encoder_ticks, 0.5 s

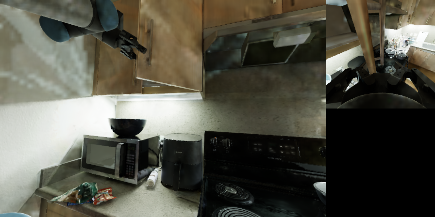R joints -176 -117 94 -116 -138 33, 361 -22 672, 56 -70 -44, -78 -62 0, 85. Camera -92 -301 420, 93 37 7, 37 -93 4
46,717,3122,725,481,2423,85

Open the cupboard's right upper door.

-101,649,3165,678,567,2324,85
